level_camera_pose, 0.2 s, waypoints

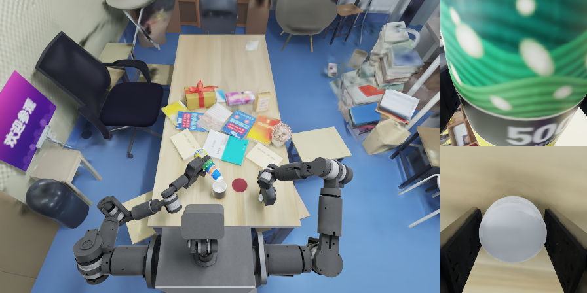R 232 1232 527, 0 100 0, 16 0 -99, 41. L -78 1119 677, 51 40 76, -34 91 -24, 67. Camera 1295, 0 82 57, 100 0 0
R558808382500600500516500401041 L481780419551540576466591476067

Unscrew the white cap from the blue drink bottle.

R558816382498600502516502401000 L480779420551539577465591477026
